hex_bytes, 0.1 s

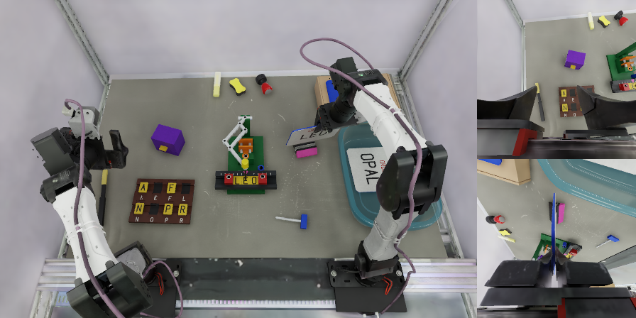R 207 790 544, -5 97 22, 21 22 -95, 3. L -378 729 453, 8 50 86, 100 -1 -9, 91. Camera 959, -3 87 49, 100 4 0

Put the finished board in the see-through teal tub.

83E7B26F995E8007C6FFF800800800800800800018
